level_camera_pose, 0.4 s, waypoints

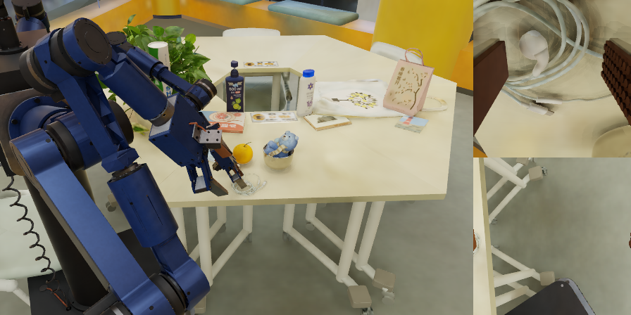R -22 420 551, 50 83 27, -8 35 -93, 75. L 12 781 993, 47 88 9, -17 -1 99, 50. Camera 802, 0 57 82, 100 0 0
R494605388550583527492535407075 L503695498547588509483499599050

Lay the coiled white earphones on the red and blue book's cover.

L503696498547588509483499599049
